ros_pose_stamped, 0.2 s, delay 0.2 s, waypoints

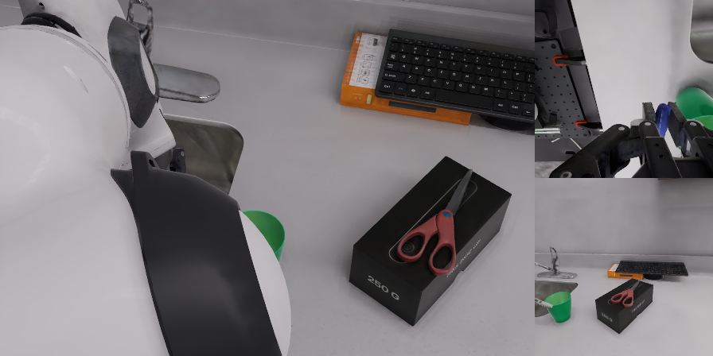R 352 125 127, -10 -26 -96, 99 -13 -6, 14. Camera -196 -78 885, 65 11 -75, 17 -99 0
pose: {position: {x: 0.3518, y: 0.1254, z: 0.1268}, orientation: {x: 0.743, y: 0.655, z: -0.122, w: 0.064}}
gripper: {position: 0.0138}

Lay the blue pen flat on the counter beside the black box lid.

pose: {position: {x: 0.4141, y: 0.0719, z: 0.1506}, orientation: {x: 0.736, y: 0.663, z: -0.119, w: 0.064}}
gripper: {position: 0.0000}
